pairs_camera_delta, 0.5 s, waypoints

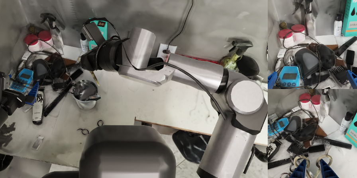R -162 -107 780, -62 -11 78, 69 -55 47, 19. L -404 -28 825, 19 -67 72, 97 26 -1, 101. Camera 863, 10 -50 -86

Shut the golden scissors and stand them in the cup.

R: position x=-36 y=-7 z=-14 rotation rx=+4.8 ry=-2.6 rz=+0.5 grip=-19
